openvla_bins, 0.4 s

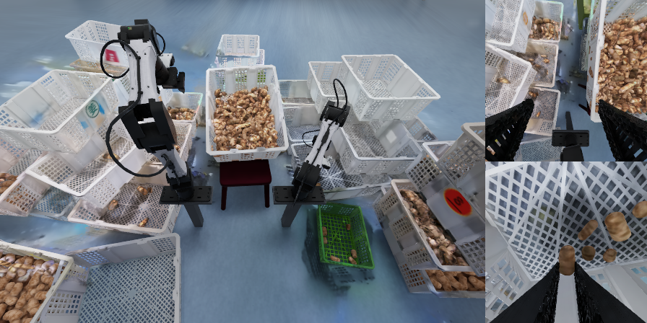R 410 51 1210, -1 64 76, -11 76 -64, 23. L -272 -270 750, 1 19 98, 100 -2 -1, 94. Camera 1039, 1 -62 -78

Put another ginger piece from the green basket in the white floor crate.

128 128 129 128 128 127 47 128 128 128 128 128 128 255
